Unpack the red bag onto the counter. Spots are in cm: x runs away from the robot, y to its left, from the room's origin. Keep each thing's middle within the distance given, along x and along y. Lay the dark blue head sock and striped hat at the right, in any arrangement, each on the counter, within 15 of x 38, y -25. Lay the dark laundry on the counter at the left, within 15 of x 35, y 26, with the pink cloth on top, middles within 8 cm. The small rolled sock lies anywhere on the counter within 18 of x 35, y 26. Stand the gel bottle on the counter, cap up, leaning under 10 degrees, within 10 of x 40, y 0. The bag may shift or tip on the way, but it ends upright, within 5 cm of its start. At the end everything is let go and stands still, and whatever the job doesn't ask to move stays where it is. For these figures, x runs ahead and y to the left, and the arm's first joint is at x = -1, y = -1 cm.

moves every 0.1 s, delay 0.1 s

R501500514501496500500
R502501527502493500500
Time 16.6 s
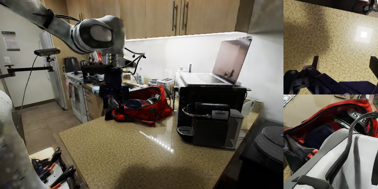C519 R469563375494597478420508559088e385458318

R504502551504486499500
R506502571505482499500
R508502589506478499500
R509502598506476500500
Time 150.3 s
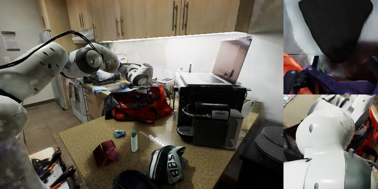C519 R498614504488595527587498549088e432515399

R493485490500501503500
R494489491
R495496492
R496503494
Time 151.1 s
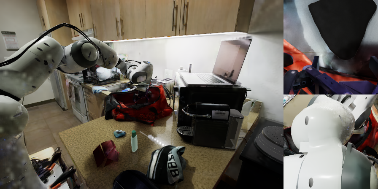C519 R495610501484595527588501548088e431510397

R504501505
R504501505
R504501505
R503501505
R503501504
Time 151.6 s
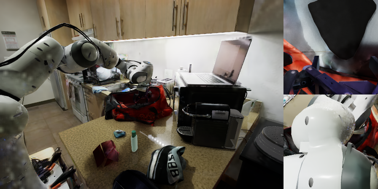C519 R495610501485595527588501548088e431510397

R502501504
R502502504
R502502503
R501502502
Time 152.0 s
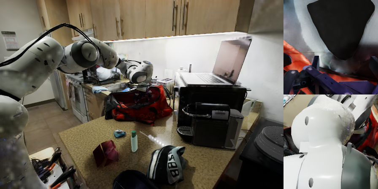C519 R496610502485595527588500548088e431510398

R501502501
hold
hold
hold
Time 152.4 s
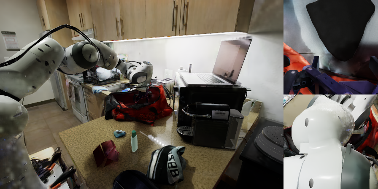C519 R496611502485595527588500548088e431511398

hold
hold
hold
hold
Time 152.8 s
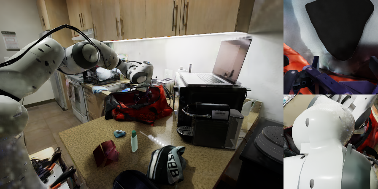C519 R496610502485595527588500548088e431511398

hold
R505509496
R511518492499502501500
R511530492
R509538494
R505537499
R501532503
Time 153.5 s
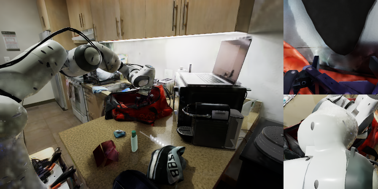C519 R499618499485595526589502545088e433514398

R500525506
R500521506502498499500
R500517506502498499500
R501515505502498500500
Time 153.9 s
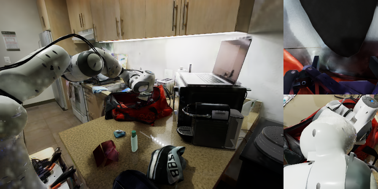C519 R499626499486596526589501545088e434520399

R499513506
R499511508
R498509510
R497507512
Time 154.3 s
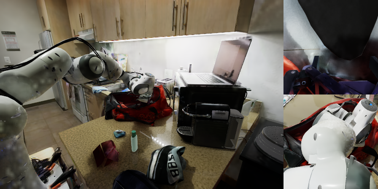C519 R499630499485596526589501546088e434523400

R496505512
R496503512
R495502511
R495501511
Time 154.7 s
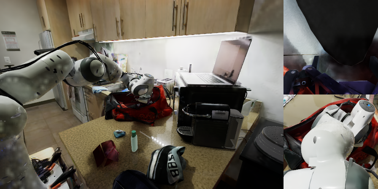C519 R498632502486595526588500547088e434526400

R494501511
R493501511
R494501509
R494501508
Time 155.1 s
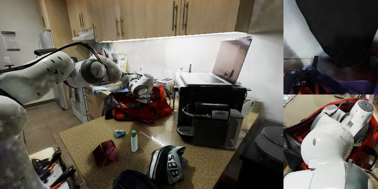C519 R497632504486595527588500547088e434527400

R494500506
R494500505
R495500504
R495500504
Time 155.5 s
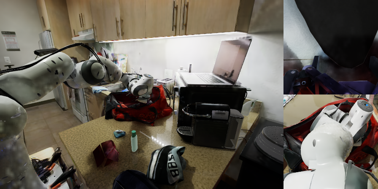C519 R497632504486595527588500547088e434528401

R495500504
R496500503
R498499501
hold
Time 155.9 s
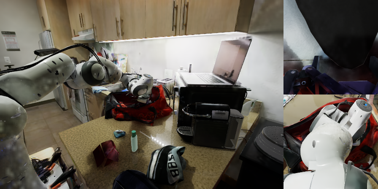C519 R496632506485595528589501546088e434529401

R501499498
R501499498
R501499498
R501499498
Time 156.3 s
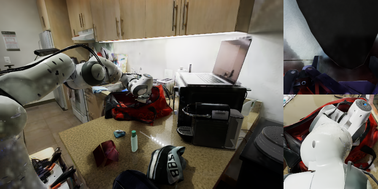C519 R496632506485595527588501547088e434529401

R501499498
R501499498
R501499498
R501499498
R501500498
R501500498
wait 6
R499499499500500500478
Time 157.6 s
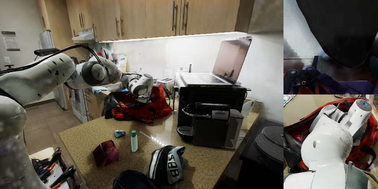C519 R496632505485595527588501547088e435529401

R499499499500500500478
R499499499500500500479
R499501499500500500484
R499501499500500500484
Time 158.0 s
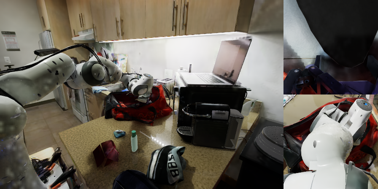C519 R496632505485595527589501547082e435529400

R499501499500500500484
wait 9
R499501500500500500514
R499501500500500500507
R499501500500500500507
hold
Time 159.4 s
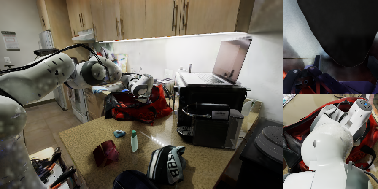C519 R496632505485595527589501546086e435529400

R500498502
R500498502
R500498502
R501498502
R501498502
R501498501
R501498501
R500499502
R500499503
R499499504
R499500505
R498500506
R498500507
R498500507
R499500506
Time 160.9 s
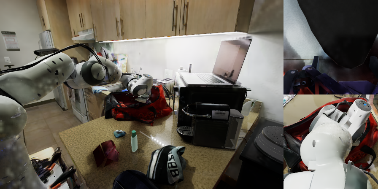C519 R495632505485595527588501547088e434529401

R499500506
R500500506
R500500506
R500500505
R501501504
R501502503
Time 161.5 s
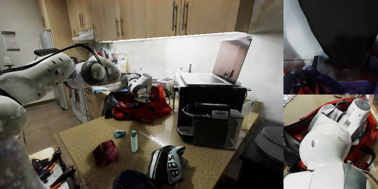C519 R495631507485595527588500547088e434529401

R502503501
R502503500
R503502498
R503501498
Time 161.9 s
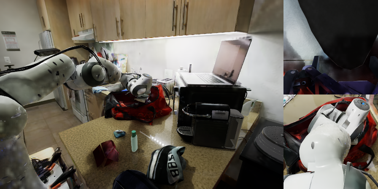C519 R494632508485595527589501546088e434530401

R503500498
R502500498
R502500497
R502500497
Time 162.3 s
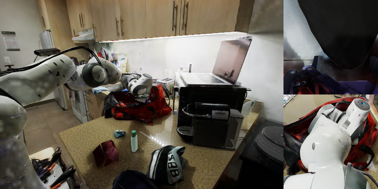C519 R495632508485595527589501546088e434531401

R501500497
R501500498
R501500498
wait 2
R500500499500500500478
R499500499500500500478
R499500499500500500478
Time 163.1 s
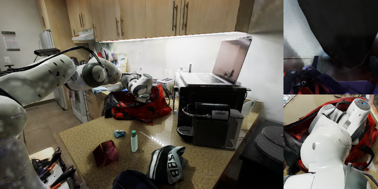C519 R495632507485595527589501546085e434531401

R498501499500500500484
R498501499500500500485
R498501499500500500485
R498501499
R498501499
R498501499
R498501499
R498501499
R498501499
R498501499
R498501499
R498501499
R498501499
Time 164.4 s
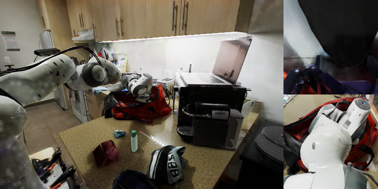C519 R496632507485595527589500546081e434531401

hold
hold
hold
hold
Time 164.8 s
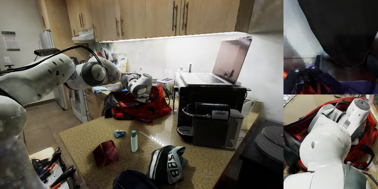C519 R495632507486595527589500546081e434530401

hold
R500497501
R499493501
R499486502499499499490
R499480502498499498490
R500473503494500495490
R501467504490500492490
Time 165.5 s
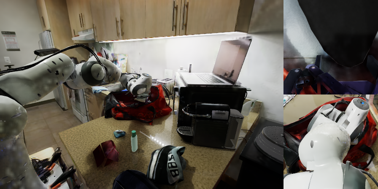C519 R495631507486596526588500547081e433529401

R498458495485499488490
R497452487482497484490
R499448480479495481490
R500446474477494479490
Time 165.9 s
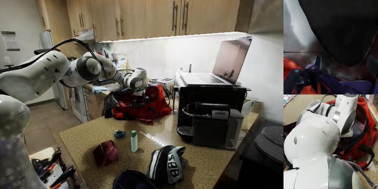C519 R494624505498599512587496550081e427525403

R504446471475493478490
R508447471475492477490
R512452473477493476490
R515457476478493476490
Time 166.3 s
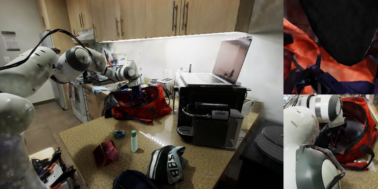C519 R494611497521597488580490560079e418519406

R517463478481494477490
R518466481483495479490
R519470483485497481490
R520473485487498482490
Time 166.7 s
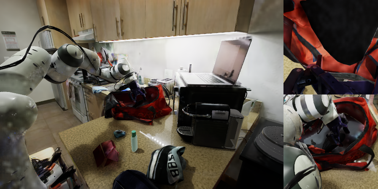C519 R498602490542587473572487568077e410517407

R521478489489499484490
R521481492491499486490
R519484495493500488490
R517486497495501490490
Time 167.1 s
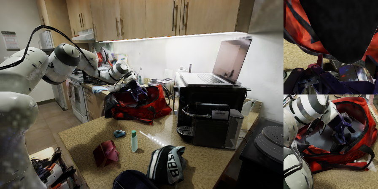C519 R503598485552578465569486571076e408518407

R514488499497501492490
R512488501498501493490
R509489504499501494490
R507489505499500494490
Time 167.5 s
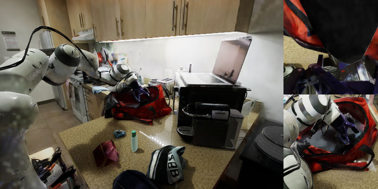C519 R506597482554576463569485571075e408519408

R506489506499500495490
R506489506499500495490
R506489506499500495490
R506489506499500495490
R505490506499500495490
R503492507499500496490
R501495507500500497490
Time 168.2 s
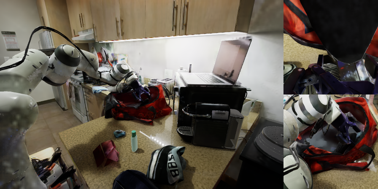C519 R508596482556574462569484570075e408519408

R499497507
R499499505
R499499503
hold
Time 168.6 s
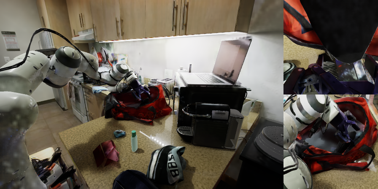C519 R508595484558572462569482571075e408521408

hold
hold
hold
hold
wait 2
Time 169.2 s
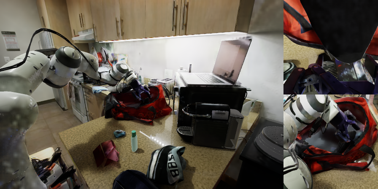C519 R508594484558572462569482570075e408521408

hold
hold
hold
R498501500500500501514
R498501500500500501514
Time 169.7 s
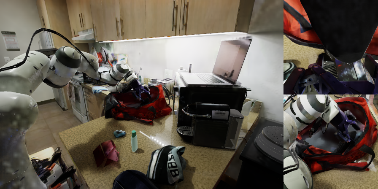C519 R508594484558572462569482570075e408521408

R498501500500500501514
R498501500500500501506
hold
R499502499
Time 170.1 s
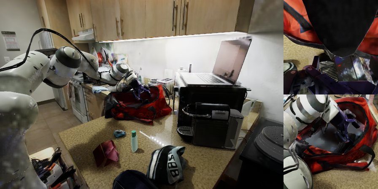C519 R508594484558572462569482570088e408521408

R499502499
R499502499
hold
hold
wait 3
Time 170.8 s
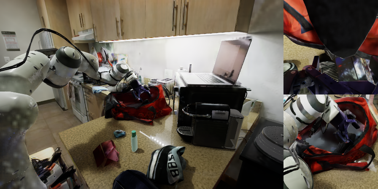C519 R508595484557572462569482570088e408521408

R495496501501499501500
R491492502503499502500
R485488506505498504500
R479486509507497506500
R477496518511496508500
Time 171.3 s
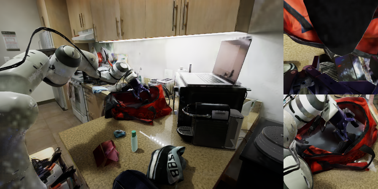C519 R506592485557574464569482570088e408519408

R478506526513495510500
R481516531514495510500
R486522534514494510500
R492522529511495508500
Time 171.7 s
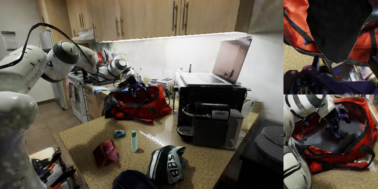C519 R499592494550583476568479570088e407515407

R496518524509496506500
R500510517506497504500
R502506512504498501500
R503504508502498500500
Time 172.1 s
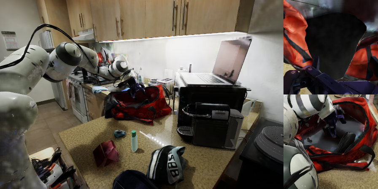C519 R497596499545588483568479570088e409516407

R503505506
R502505506
R503506505
R503505505
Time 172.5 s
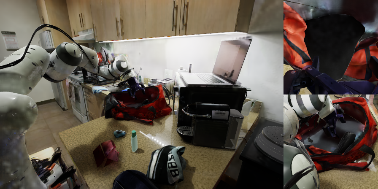C519 R496596500544588484568478570088e410516407

R504505503
R503505502
R503503502
R502501501
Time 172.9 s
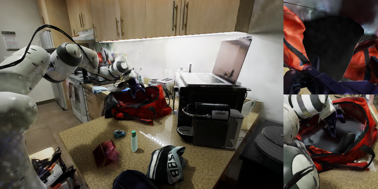C519 R497597501545588486567478571088e410516407

R502499501
R501498500
R501498500
R501498499
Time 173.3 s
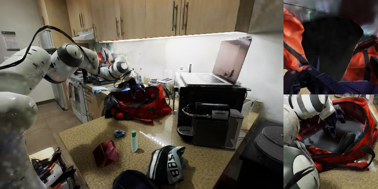C519 R497598501545588486567477571088e410517407

hold
hold
hold
hold
